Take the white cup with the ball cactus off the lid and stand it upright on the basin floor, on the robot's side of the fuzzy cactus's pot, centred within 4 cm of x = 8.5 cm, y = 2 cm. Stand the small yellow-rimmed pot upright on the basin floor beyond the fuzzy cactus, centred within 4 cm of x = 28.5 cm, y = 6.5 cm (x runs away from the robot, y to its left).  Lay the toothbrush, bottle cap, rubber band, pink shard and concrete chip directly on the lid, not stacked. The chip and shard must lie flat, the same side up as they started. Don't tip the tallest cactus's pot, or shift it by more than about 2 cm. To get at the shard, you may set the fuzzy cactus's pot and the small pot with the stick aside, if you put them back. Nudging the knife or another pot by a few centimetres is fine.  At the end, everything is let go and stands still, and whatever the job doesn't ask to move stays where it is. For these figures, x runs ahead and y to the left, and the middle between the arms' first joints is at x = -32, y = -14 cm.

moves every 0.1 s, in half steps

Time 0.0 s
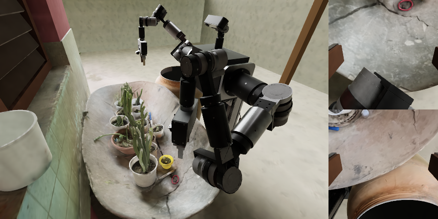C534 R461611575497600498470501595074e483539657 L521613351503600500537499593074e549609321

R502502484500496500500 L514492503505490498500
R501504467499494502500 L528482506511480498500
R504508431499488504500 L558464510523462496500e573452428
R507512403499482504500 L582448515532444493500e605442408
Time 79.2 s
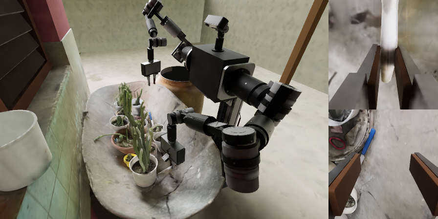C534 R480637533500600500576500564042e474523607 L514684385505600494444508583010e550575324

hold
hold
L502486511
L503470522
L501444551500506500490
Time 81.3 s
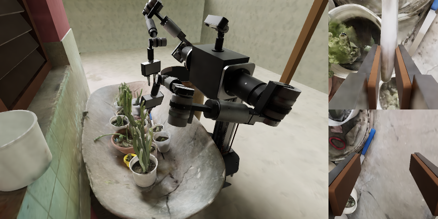C534 R480637533500600500576500564042e474523607 L472668480471593521579511560010e521578387

L409548576509518529490
L414548573509518529490
L419550566509518529490
L438554548505510517490
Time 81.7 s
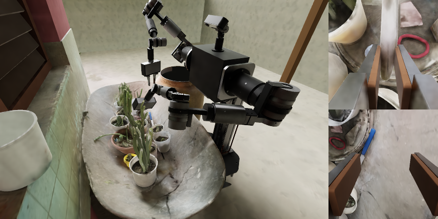C534 R480637533500600500576500564042e474523607 L454678495456584532582524551010e520591397

L454558534502502505490
L463562527
L470564519
L481548512
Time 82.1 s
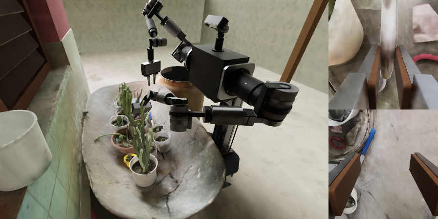C534 R480637533500600500576500564042e474523607 L446690500454583533582525551010e521602406

L491534507
L494524504e505536508
L496520505e505536504
L499512504
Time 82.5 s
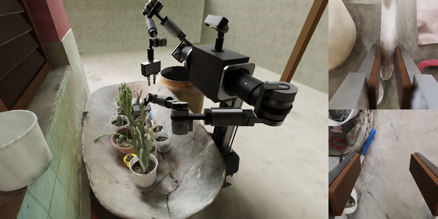C534 R480637533500600500576500564042e474523607 L445695501455583533582525551010e522608408

hold
hold
hold
L500500500500502500514
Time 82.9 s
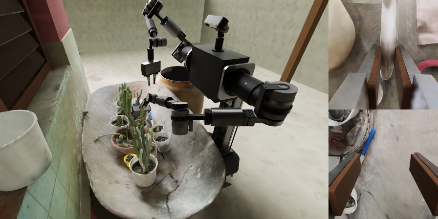C534 R480637533500600500576500564042e474523607 L445695501455583533582525551010e522608408

L500500500500500500510
hold
hold
hold
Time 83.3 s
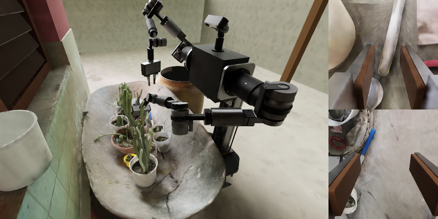C534 R480637533500600500576500564042e474523607 L445695501455583533582525551020e522608408

hold
hold
L508484496
L515466493
L527436484
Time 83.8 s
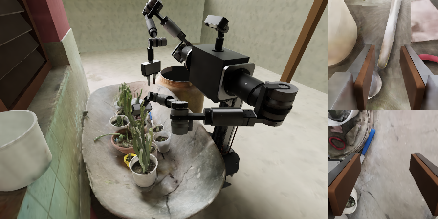C534 R480637533500600500576500564042e474523607 L448690500455583533582525551020e521604404

L538412478
L553410466499498496500
L568416459500496489500
L585426452500494483500
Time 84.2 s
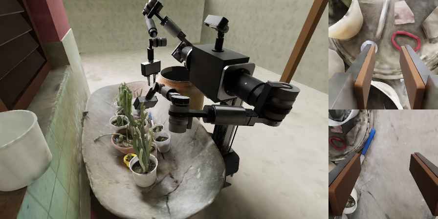C534 R480637533500600500576500564042e474523607 L461672492460586531583520553020e520590391

L597436444501492479500
L589446447502492482500
L580452455502494484500
L554466468500496487500
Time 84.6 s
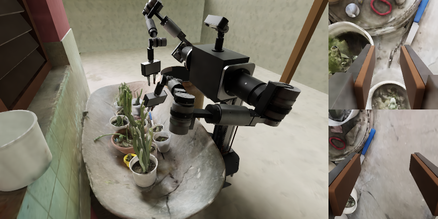C534 R480637533500600500576500564042e474523607 L480662482470591530582508557020e521581379

L530480481500496494500
L513492492
L503496497
hold
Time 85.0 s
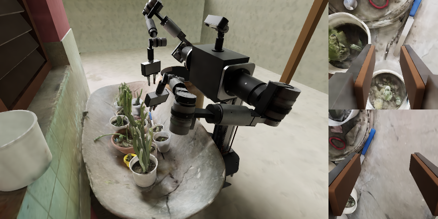C534 R480637533500600500576500564042e474523607 L482660480471591530581507558020e522579376

hold
hold
hold
hold
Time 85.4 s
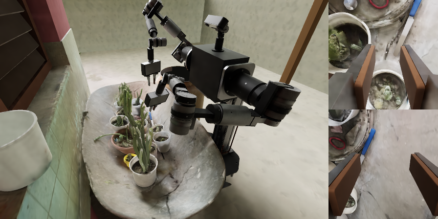C534 R480637533500600500576500564042e474523607 L482660480471591530581507558020e522579376

hold
hold
hold
hold
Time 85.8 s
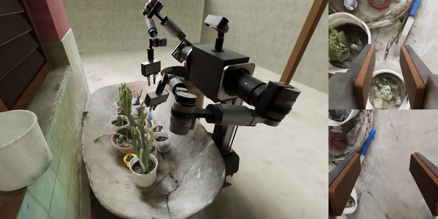C534 R480637533500600500576500564042e474523607 L482660480471591530581507558020e522579376

hold
hold
hold
hold
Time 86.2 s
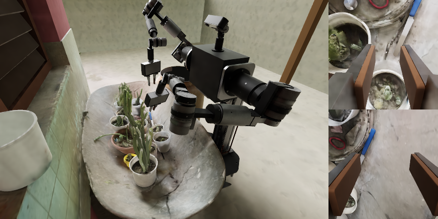C534 R480637533500600500576500564042e474523607 L482660480471591530581507558020e522579376

done
